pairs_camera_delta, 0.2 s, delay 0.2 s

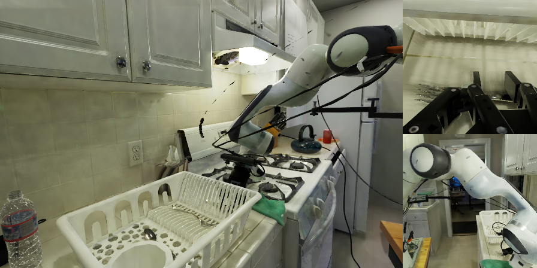R 88 265 698, -46 72 -51, -80 -9 59, 36. Camera 385, -3 -99 -15

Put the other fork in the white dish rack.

position x=+22 y=-7 z=+14 rotation rx=+5.1 ry=+0.5 rz=-5.5 grip=-1
